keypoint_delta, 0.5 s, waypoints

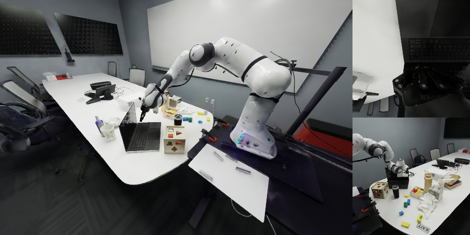R -298 527 767, -41 91 -3, 8 0 -100, 0. Camera 610, 1 54 84, 100 -3 0

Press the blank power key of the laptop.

R477534525481490497481490497
